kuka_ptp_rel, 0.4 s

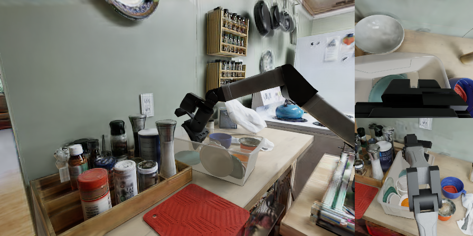R joints 31 142 124 -43 23 21, 505 246 33, 59 -10 -80, 2 -99 14, 0. Camera 23 757 312, 74 -64 -21, -65 -76 -2

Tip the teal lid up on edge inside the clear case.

PTP_REL {A1 0.11, A2 0.10, A3 0.19, A4 -0.11, A5 -0.11, A6 0.23}
